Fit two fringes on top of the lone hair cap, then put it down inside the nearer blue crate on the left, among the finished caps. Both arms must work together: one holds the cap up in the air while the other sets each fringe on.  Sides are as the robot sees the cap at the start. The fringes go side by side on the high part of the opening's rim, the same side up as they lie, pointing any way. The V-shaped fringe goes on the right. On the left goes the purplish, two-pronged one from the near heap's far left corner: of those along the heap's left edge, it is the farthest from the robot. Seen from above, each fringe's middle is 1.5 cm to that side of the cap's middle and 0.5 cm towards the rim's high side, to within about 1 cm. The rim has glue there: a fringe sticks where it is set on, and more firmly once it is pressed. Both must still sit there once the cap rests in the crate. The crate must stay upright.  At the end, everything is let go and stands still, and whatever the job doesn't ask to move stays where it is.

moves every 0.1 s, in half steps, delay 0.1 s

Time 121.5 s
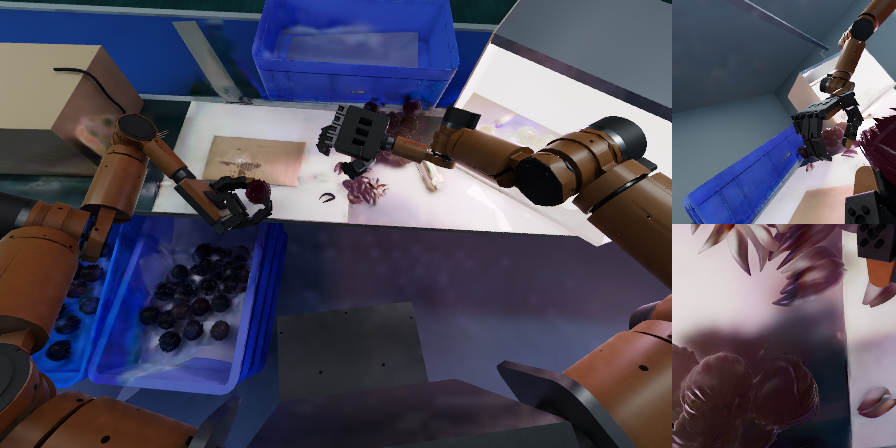C568 R504679377490598515555518418058e597602312 L449664339578503563563486423044e376629294 E520545

R500504500
R500504500
R500504500
R500500500
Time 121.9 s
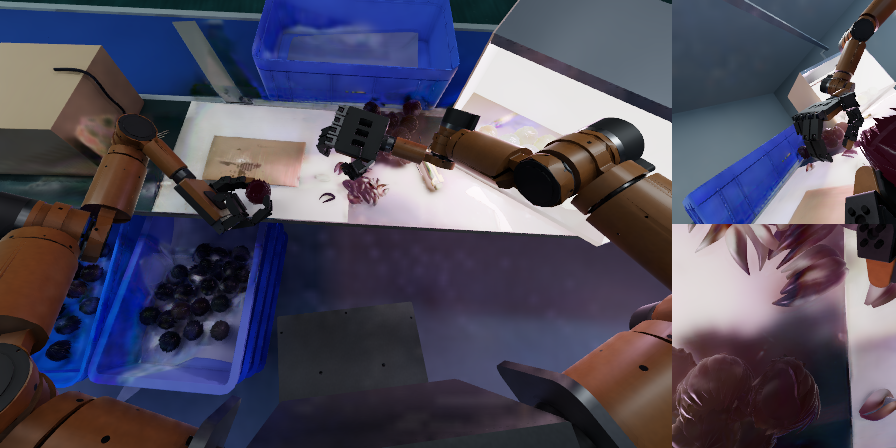C568 R504680377490598514555518418058e597603312 L449664339578503563562486423044e376629294 E520545

R500500500
hold
R501498498
hold
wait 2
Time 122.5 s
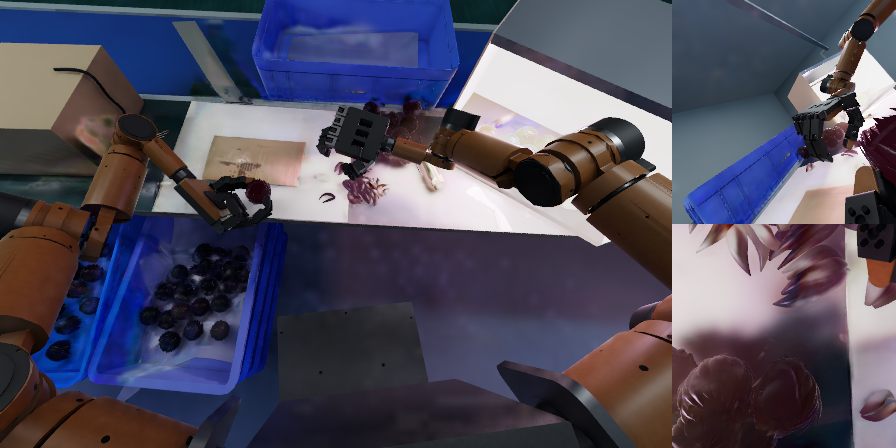C568 R504679377490598515555518418058e597603312 L449664339578503563562486423044e376629294 E520545

hold
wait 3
R500486500
R501476498
R497480488502496501500
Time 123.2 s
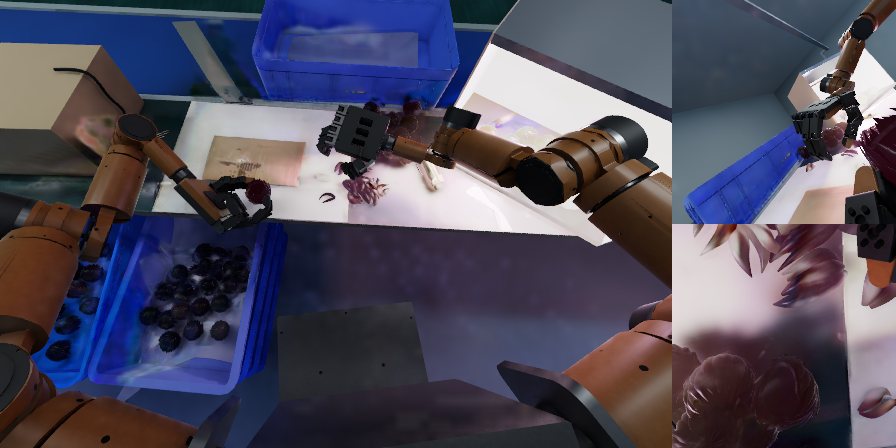C568 R504677377490598514555517418058e596601312 L449664339578503563562486423044e376629294 E520545

R494486480502494501500
R494490480502494501500
R494492480501494503500
R496496480499494502500
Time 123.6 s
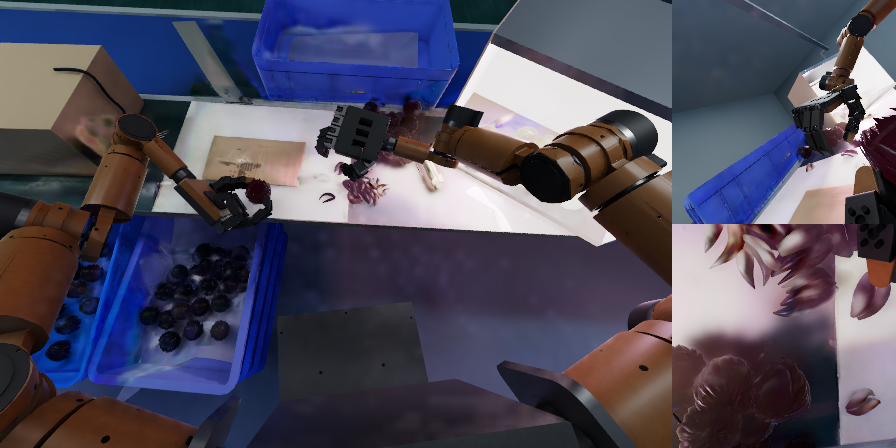C568 R503675372488598515559519421058e596598312 L449664339578503563562486423044e376629294 E520545

R495496482502494501500
R494494484502494501500
R495496487
R497496488502496501500
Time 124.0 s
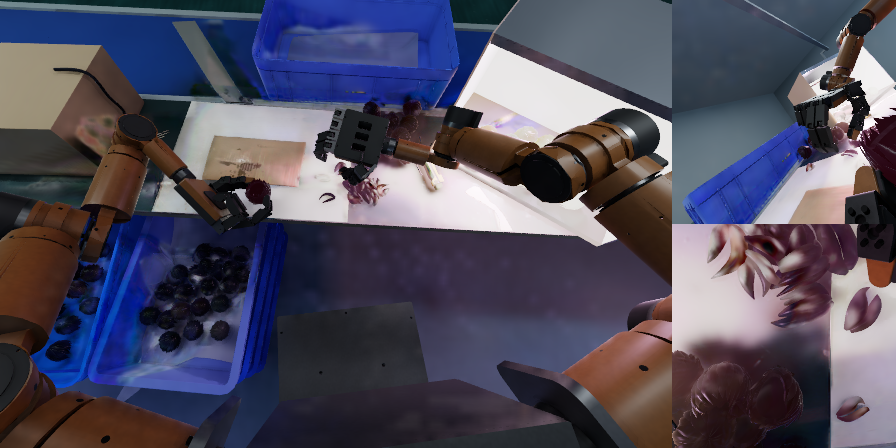C568 R502674369487598515562520424058e596597311 L449664339578503563562486423044e376629294 E520545

R498496490
R497498492500498500500
R496498489500496500500
R498498490
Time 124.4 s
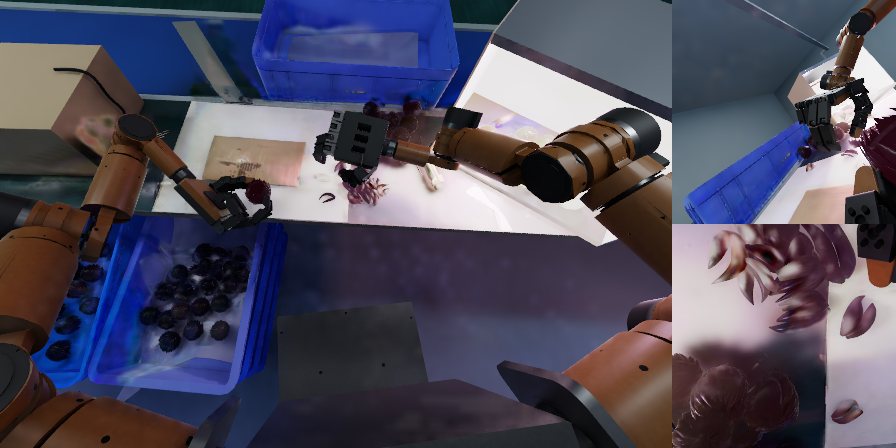C568 R501673366486598515564521426058e595596311 L449664339578503563563486423044e376629294 E520545

R499498493
R499498493502498501500
R499498493
R498498495500498500500
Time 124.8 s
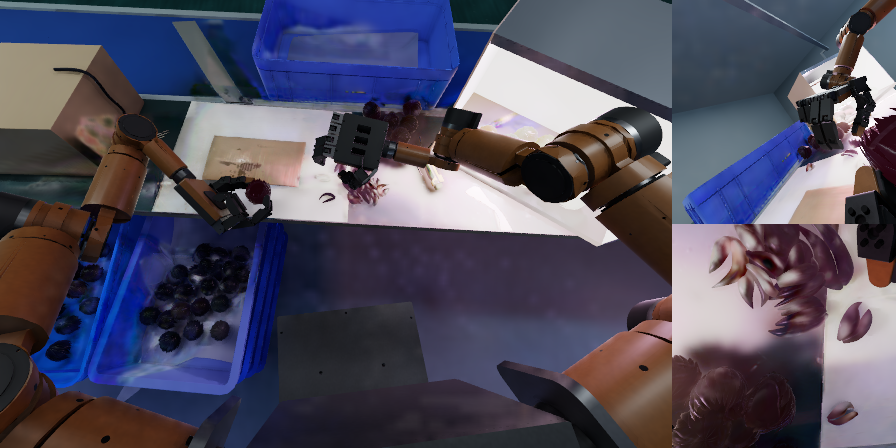C568 R501673365486598516565522427058e595596311 L449664339578503563563486423044e376629294 E520545

R498496495
R498498495
R498498495500498500500
R498498495
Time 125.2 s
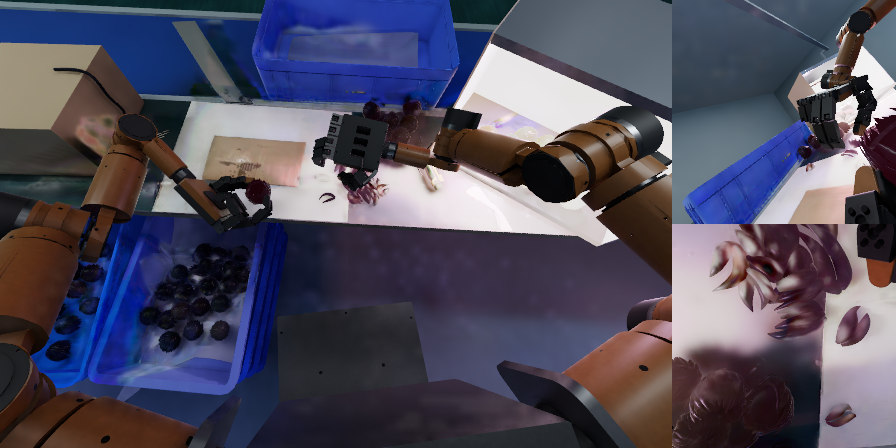C568 R501673363485598516566522428058e595595311 L449664339578503563563486423044e376629294 E520545

hold
R499500497500498500500
R500498496
R500498496
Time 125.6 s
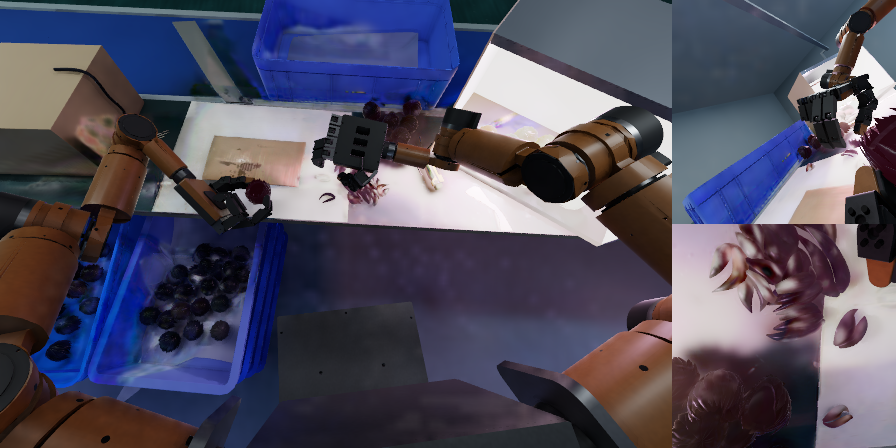C568 R501672363485598516566522428058e595595311 L449664339578503563563486423044e376629294 E520545

R498498495502498501500
R498498495
R499500497
R499498497
